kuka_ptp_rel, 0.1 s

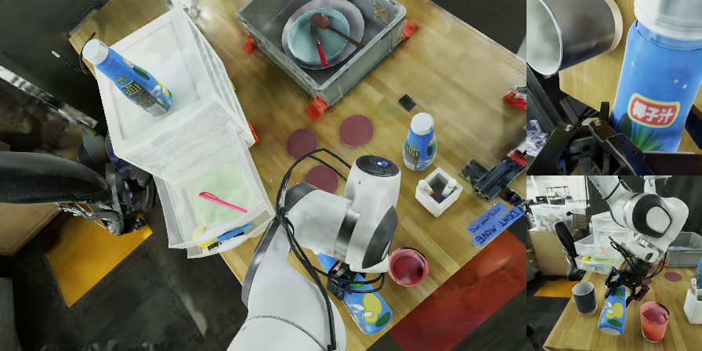R joints -12 37 -1 -103 4 105 109, 478 -88 88, -53 21 -82, 64 -53 -56, 67. Camera 467 -203 979, 26 35 -90, 11 -94 -33

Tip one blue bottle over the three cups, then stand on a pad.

PTP_REL {A1 1.32, A2 2.04, A3 -0.74, A4 2.76, A5 -0.86, A6 -2.76, A7 3.10}
GRIP(26.9)
